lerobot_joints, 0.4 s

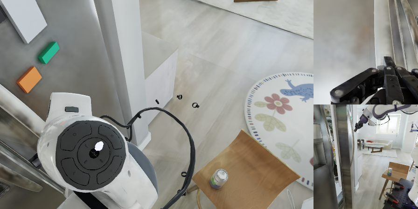R joints 59 -25 -51 -122 -21 147 -2, 629 35 1270, 65 19 -74, -28 96 -1, 0. Camera 299 -35 1710, 50 -35 -79, -58 -82 0
{"j1.pos": 59.0, "j2.pos": -25.4, "j3.pos": -51.0, "j4.pos": -122.0, "j5.pos": -21.4, "j6.pos": 147.4, "j7.pos": -1.9, "grip.pos": 0}

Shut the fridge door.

{"j1.pos": 69.8, "j2.pos": -11.9, "j3.pos": -59.5, "j4.pos": -111.4, "j5.pos": -9.2, "j6.pos": 147.2, "j7.pos": -4.5, "grip.pos": 0}
